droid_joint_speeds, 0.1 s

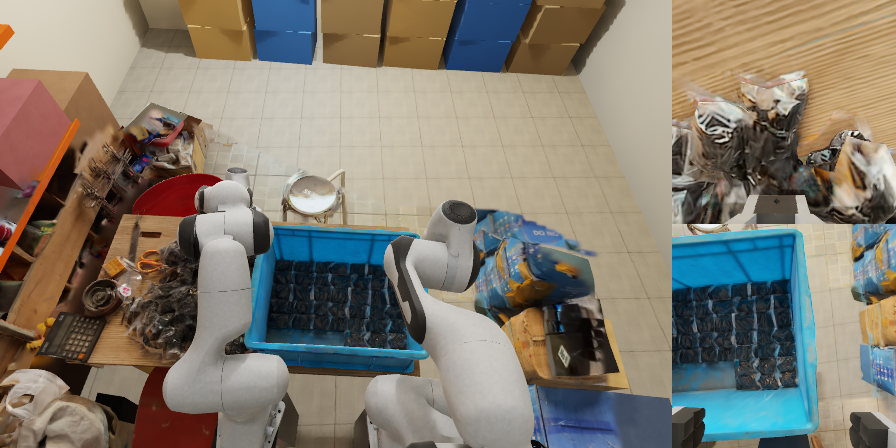R joints -1 -39 -1 -160 1 120 46, 323 -217 479, 0 2 -100, -5 -100 -2, 78. L joints 10 63 8 -82 4 124 72, 583 414 98, -39 8 -92, -25 -97 2, 0. Camera -123 -11 1382, 53 3 -85, 11 -99 3

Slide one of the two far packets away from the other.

[0.00, 0.00, 0.00, 0.00, 0.00, 0.00, 0.00, 0.00, 0.00, 0.03, 0.00, 0.02, 0.00, 0.01, 0.00, 1.00]
